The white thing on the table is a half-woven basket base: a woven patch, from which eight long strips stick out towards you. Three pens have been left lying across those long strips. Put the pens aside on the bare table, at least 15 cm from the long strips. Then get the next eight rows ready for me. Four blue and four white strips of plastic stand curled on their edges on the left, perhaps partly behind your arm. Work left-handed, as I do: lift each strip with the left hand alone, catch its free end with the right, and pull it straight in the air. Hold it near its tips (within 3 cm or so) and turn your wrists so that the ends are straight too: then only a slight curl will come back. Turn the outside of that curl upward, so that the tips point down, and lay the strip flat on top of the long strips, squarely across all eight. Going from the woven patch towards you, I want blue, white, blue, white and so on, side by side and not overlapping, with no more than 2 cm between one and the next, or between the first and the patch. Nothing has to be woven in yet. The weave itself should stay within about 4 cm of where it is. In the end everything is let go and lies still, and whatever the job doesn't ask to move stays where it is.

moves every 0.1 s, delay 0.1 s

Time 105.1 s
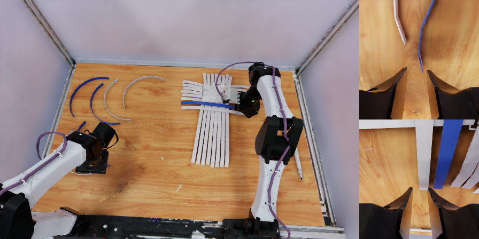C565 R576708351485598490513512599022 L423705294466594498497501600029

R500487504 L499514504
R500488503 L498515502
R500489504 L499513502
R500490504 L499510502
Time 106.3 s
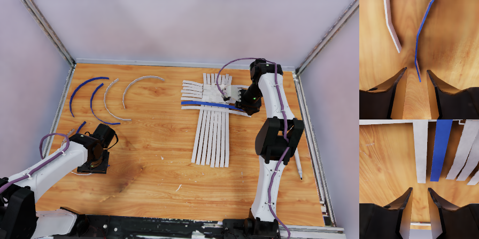C565 R576704352485599492513510599022 L422710295466594499499500600029

hold
hold
hold
R500495499500500500540 L500500499500500500470
R499489499500500500540 L500500499500500500470
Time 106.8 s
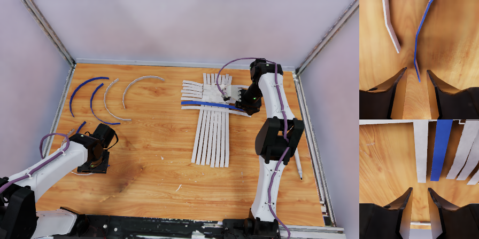C565 R576704352485599492513510599026 L422710295466594499499500600025

R496483496500500502538 L500500499500500500481
R492479495500501503510
R486482490499502506507
R479482489500503509500
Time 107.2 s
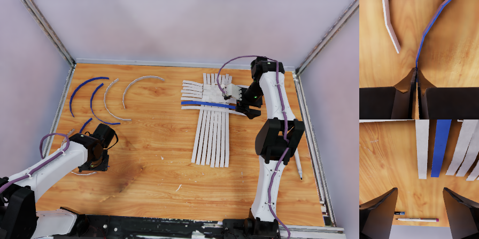C565 R576701351485598492513510599068 L422710295466594499499500600001

R472483489501505512500 L501486502
R469483488502506514500 L502472504
R467481489503506514500 L503458509501502501500
R467480492505507514500 L505447515504504502500
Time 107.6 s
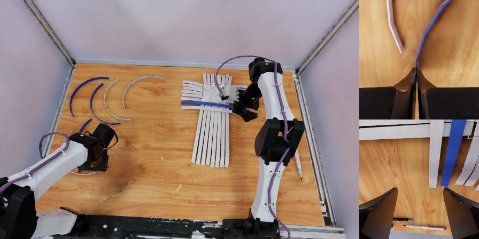C565 R570701347476596488515515598069 L422708295465594498499502600001

R474482497505506512500 L504455513504504502500
R474484497505506512500 L502467511505509505500
R473485497505506513500 L503477510506515507500
R469486492504506514500 L505483516509520510500
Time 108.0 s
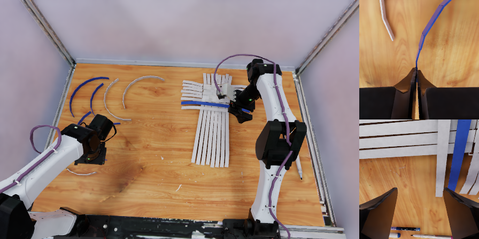C565 R563699345466594491518516597069 L422698299462593503504499600001

R466483492505506515500 L507483523513523510500
R464481494506507516500 L507485529516524510500
R465481495506507516500 L507486532518524510500
R465483496506507517500 L506489531518525511500
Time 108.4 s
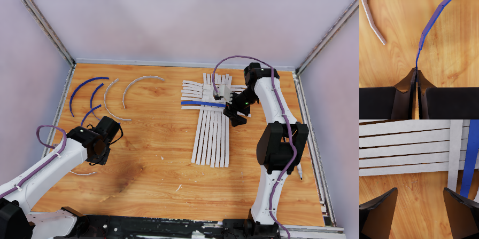C565 R555698342457590492521518596069 L424696303457589517523492597001

R465484496505507517500 L507490531517525512500
R465484495505507517500 L508489532518525512500
R465483495505507517500 L509488534519525511500
R464482495506507517500 L509487535519525511500
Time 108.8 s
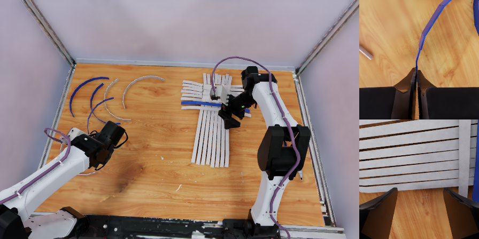C565 R546697338446584495525522594069 L425697308454580539549486586001

R464481496506507517500 L510485536520525511500
R464481496506507517500 L512483538520526510500
R464482497506507518500 L513482538520526510500
R465483496505507518500 L515480539521526510500
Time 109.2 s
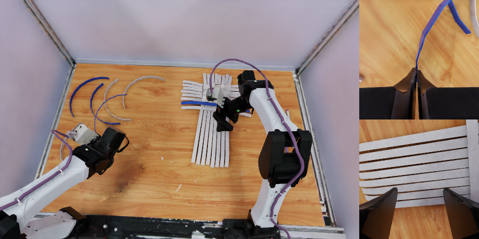C565 R539696335438578499527523593069 L425698313457572555567484573001

R465482496505506518500 L516478539522526510500
R465481497506506518500 L517477539522526509500
R465480496506506518500 L518475540523526509500
R465480496506506519500 L519472541523526508500
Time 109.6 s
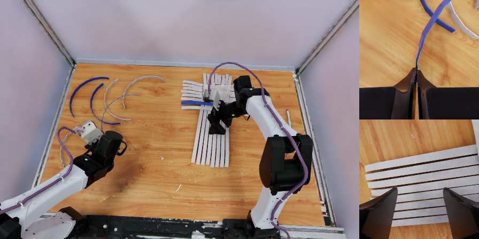C565 R531696333429571503530526592069 L427699319465561571584487553001

R465479497506506519500 L521472541523527506500
R465479498506506519500 L521472541523528506500
R465479498506506519500 L521473540522528506500
R465478498507506519500 L523474539522529506500
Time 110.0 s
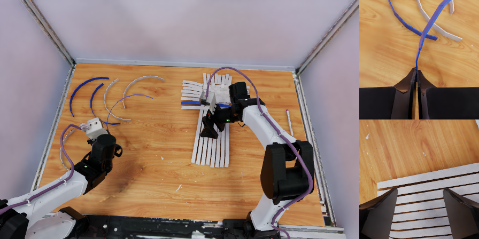C565 R522695330422562508533530590069 L428698325477549584595491531001

R465478498507505519500 L524471539523530506500
R466477498507505519500 L525469538524531506500
R466476499507505519500 L525468537524531506500
R467476499507505518500 L526465536525532506500
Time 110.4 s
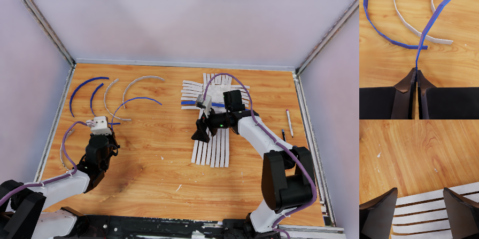C565 R514695327416553513535534587069 L430700332494540591600498508001

R467476499508504518500 L526464535526532506500
R466477502508504516500 L526464533526532507500
R466478503509503515500 L527464531526532507500
R467480506509502513500 L527462529526532507500
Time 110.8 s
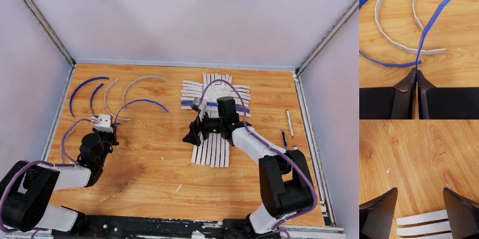C565 R505694325412544518536538586069 L432700339513532594599506485001

R471483507508502511500 L526459529526530506500
R477488508507502508500 L525456529526526505500
R482495508505503506500 L524455527524523503500
R486502507504503503500 L522458523522520503500
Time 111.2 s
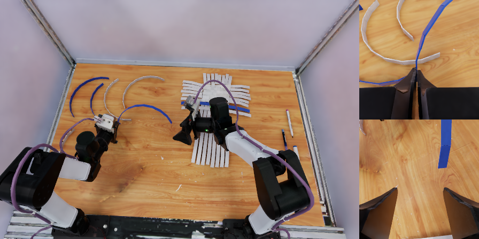C565 R496690326408535520533536587069 L435701343531525592593514465001

R489504506503502502500 L519461520520517502500
R490503506503502502500 L516465518518515502500
R490501507504502502500 L515467517517514501500
R490499508505502503500 L514468517517514501500
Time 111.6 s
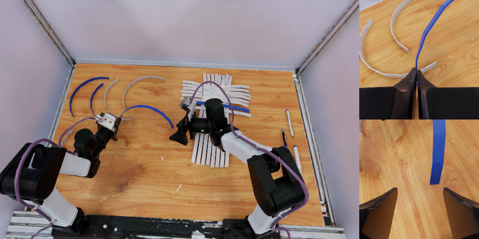C565 R493692326408535520533538586069 L438699346541520589588519456001

R490497508505501503500 L513468517517512501500
R493495508506501503500 L512468515515510500500
R495494508506501502500 L512468513514508500500
R496492509506501503500 L511468512514507499500
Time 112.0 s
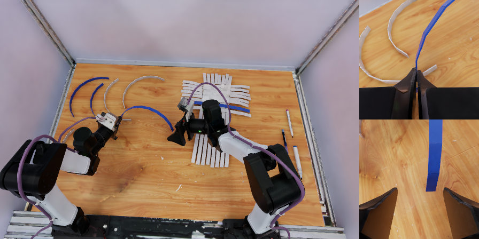C565 R491694326409535520534539586069 L439698347546518587584522451001

R496492508506501503500 L510469512513506499500
R496492508506501503500 L509469512513506498500
R496492508506501503500 L509470512513506498500
R497493507505501502500 L507472510512505499500
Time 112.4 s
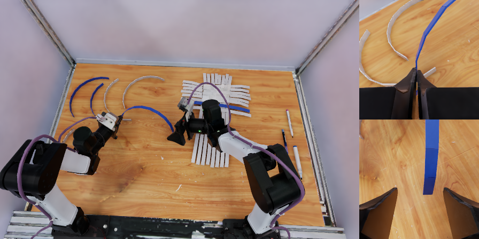C565 R491693327408534521534538586069 L440696348548515586583523449001

R498495505504500502500 L505480506508503499500
R499497503 L503490502504501500500
R499499502 L501495501
L500497501
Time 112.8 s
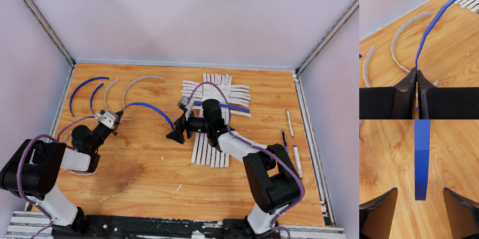C565 R490692328408532523534535588069 L441691350551508585582526448001

hold
hold
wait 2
R503495500496498495500
R505490502493496491500
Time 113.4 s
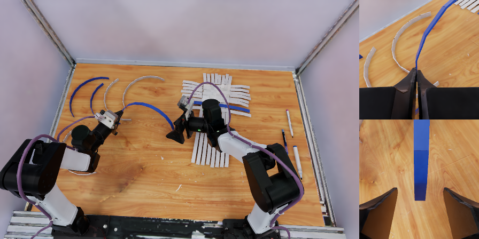C565 R490692329408532522534535587069 L441691350551507585582527449001

R505490501494496491500
R506496497495497493500
R509507490495498495500
R508507490496499496500
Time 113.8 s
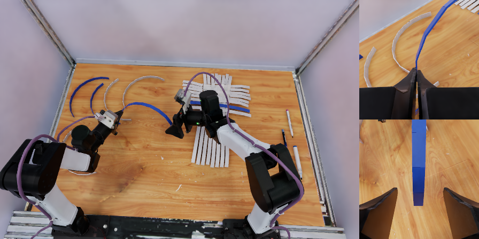C565 R490689331409538519533536587069 L441690350551507586582527449001

R506503494
R505501496
R505500497
R503498498
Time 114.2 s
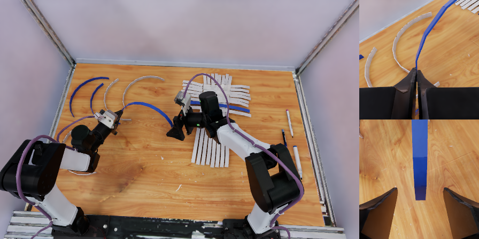C565 R491690329410540517533538586069 L441690350551507586582527449001

R502497499
R501496499
R501496500
R501496500
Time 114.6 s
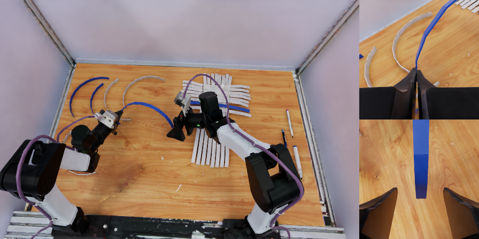C565 R491691329410541516533538587069 L441691350551508586582526449001

R501497500
hold
hold
hold
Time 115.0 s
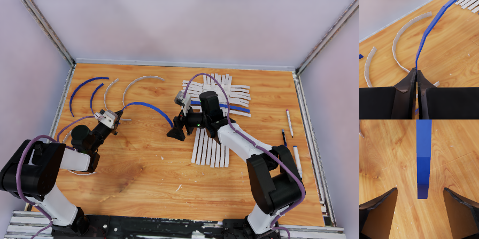C565 R491689329410540517533537587069 L441690350551508586582526449001

hold
hold
hold
R500500501500500500460
R500500500500500500460
